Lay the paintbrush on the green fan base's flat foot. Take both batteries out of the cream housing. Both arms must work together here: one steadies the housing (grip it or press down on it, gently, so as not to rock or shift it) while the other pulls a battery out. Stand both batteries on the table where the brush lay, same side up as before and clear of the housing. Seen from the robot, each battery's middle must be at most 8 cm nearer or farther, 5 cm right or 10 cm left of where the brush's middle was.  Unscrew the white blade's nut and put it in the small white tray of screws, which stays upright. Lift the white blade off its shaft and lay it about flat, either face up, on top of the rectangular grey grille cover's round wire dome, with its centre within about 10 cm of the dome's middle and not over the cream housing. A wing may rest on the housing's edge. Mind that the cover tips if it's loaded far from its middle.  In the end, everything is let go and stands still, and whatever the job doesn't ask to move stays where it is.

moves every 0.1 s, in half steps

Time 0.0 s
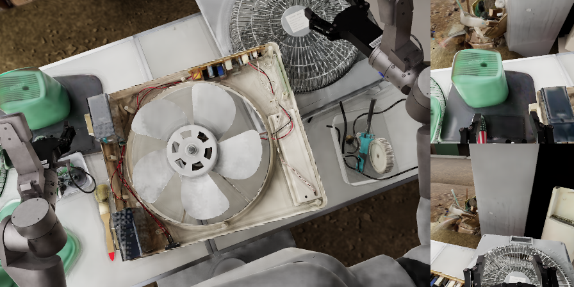C578 R553679356443528578581500559070e609695234 L416714302479560577597502525071e436699174

R486506486497494490468 L512504472498502499469
R471512473493490483468 L522508444496504499469
R464514464493488478480 L526510431496504499481
R476510477496492486500 L518508455
R470512470496488482500 L517508457502502501500e483460435
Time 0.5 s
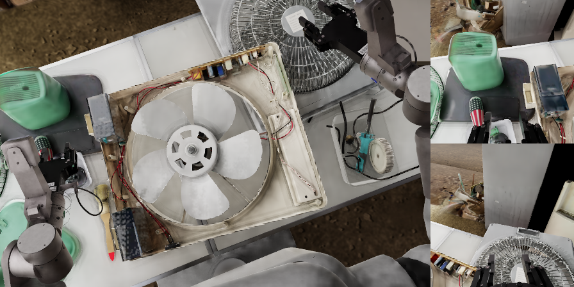C578 R547682350442539572575492565039e613692237 L421715291481561577597501523041e437695162

R458520458490484473500 L521506446510504501500e481438409
R465510467494486481500 L516510455506504502500
R466508469497486480500 L517514453514504503500
R458518458491484471500 L520506450530504506500
R464506468494488481500 L519522452514502503500
